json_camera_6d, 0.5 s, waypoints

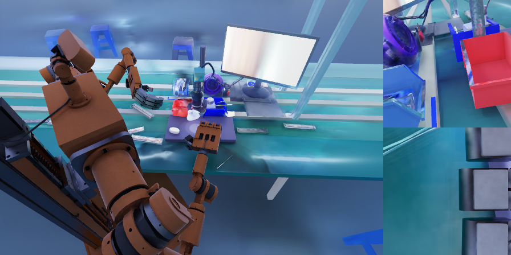R 47 94 1050, -11 65 75, -91 25 -34, 15, tips -136 -59 124, -117 -79 116, -92 -104 114, -71 -129 105. L -247 -236 1249, 75 -14 65, 66 28 -70, 121, tips -131 38 143, -217 178 106, -191 209 105, -161 233 93. Camera 845, 0 -69 -72
{"right": {"position": [0.047, 0.094, 1.050], "rotation": [0.409, 0.717, -0.565, -0.906, 0.245, -0.344], "gripper": 0.015, "thumb": [-0.136, -0.059, 0.124], "index": [-0.117, -0.079, 0.116], "middle": [-0.092, -0.104, 0.114], "ring": [-0.071, -0.129, 0.105]}, "left": {"position": [-0.247, -0.236, 1.249], "rotation": [0.086, -0.949, -0.303, 0.659, 0.282, -0.697], "gripper": 0.121, "thumb": [-0.131, 0.038, 0.143], "index": [-0.217, 0.178, 0.106], "middle": [-0.191, 0.209, 0.105], "ring": [-0.161, 0.233, 0.093]}}

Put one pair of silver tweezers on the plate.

{"right": {"position": [0.122, 0.058, 1.082], "rotation": [0.277, 0.747, -0.604, -0.955, 0.147, -0.257], "gripper": 0.014, "thumb": [-0.135, -0.059, 0.124], "index": [-0.117, -0.079, 0.117], "middle": [-0.092, -0.104, 0.114], "ring": [-0.071, -0.129, 0.105]}, "left": {"position": [-0.247, -0.236, 1.249], "rotation": [0.087, -0.949, -0.303, 0.660, 0.283, -0.696], "gripper": 0.121, "thumb": [-0.131, 0.037, 0.143], "index": [-0.217, 0.178, 0.106], "middle": [-0.191, 0.208, 0.106], "ring": [-0.161, 0.233, 0.093]}}
